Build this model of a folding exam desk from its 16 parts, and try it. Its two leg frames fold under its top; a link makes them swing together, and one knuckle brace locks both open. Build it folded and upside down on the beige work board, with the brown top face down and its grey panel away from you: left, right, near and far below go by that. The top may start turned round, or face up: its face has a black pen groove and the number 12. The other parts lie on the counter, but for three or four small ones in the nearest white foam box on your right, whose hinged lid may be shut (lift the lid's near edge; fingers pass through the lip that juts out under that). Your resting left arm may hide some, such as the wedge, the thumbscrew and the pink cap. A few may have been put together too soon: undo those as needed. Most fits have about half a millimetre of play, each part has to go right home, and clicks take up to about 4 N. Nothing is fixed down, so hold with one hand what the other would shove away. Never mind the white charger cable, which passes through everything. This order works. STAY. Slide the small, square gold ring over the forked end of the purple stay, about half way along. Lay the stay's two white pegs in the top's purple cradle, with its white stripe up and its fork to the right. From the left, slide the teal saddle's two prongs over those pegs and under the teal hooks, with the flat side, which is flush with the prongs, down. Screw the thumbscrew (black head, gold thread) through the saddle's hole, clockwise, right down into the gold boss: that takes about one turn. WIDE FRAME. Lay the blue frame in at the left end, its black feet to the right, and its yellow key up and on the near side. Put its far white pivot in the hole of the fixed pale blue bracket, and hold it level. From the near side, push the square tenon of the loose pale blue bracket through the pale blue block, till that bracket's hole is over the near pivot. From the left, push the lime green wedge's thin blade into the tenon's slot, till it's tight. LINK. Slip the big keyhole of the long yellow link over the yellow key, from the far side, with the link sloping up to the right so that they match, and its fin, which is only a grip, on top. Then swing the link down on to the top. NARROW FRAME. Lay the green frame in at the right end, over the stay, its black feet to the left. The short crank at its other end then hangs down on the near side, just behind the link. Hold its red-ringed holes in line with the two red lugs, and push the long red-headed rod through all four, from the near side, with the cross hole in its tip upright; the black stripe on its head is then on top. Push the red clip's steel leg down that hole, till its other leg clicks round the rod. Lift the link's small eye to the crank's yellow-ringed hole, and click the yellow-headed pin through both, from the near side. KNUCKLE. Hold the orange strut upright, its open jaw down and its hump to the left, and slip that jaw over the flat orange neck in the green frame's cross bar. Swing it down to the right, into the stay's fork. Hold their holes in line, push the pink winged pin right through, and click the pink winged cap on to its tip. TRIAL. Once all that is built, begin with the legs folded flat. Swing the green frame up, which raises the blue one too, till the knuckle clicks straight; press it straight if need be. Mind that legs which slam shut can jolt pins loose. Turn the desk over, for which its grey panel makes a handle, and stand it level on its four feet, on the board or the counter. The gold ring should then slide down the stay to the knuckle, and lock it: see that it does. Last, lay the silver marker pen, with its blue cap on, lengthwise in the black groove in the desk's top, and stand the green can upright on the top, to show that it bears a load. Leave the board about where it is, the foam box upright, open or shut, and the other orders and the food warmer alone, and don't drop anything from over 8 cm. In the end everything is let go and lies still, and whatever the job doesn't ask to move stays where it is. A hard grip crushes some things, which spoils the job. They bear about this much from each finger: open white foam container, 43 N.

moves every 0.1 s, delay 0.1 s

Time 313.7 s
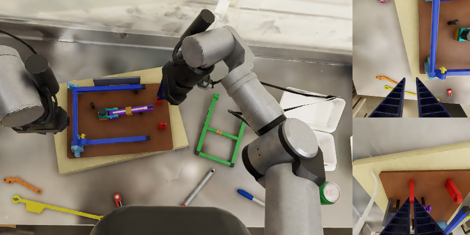C570 R514699332474597497512500401008e567627279 L441686302496600506600504508022e395607261

L470501519502500501500
L469501518502500501500
L468500519502500502500
L469500519502500502500e496505495
L469501519503499502500e496506496
